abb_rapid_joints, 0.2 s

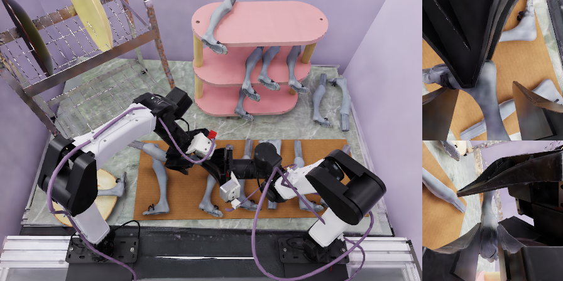R joints 40 93 23 67 -49 -76, 223 26 155, 0 100 -4, 28 4 96, 21. L joints -35 96 78 -62 37 74, 229 55 133, -24 -58 -78, -93 38 0, 71. Camera -184 19 944, 52 -2 -86, 0 -100 3
T_ROB_R: MoveAbsJ [40.4,93.4,23.2,66.7,-49.3,-76.0], vmax, fine, tool0;
T_ROB_R: g_MoveTo 21.1;
T_ROB_L: MoveAbsJ [-34.9,96.4,77.7,-61.8,37.2,74.2], vmax, fine, tool0;
T_ROB_L: g_MoveTo 71.0;

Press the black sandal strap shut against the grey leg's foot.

T_ROB_R: MoveAbsJ [40.2,93.6,22.4,67.0,-48.6,-76.4], vmax, fine, tool0;
T_ROB_R: g_MoveTo 0.0;
T_ROB_L: MoveAbsJ [-33.7,96.5,79.7,-65.1,38.5,75.9], vmax, fine, tool0;
T_ROB_L: g_MoveTo 72.1;
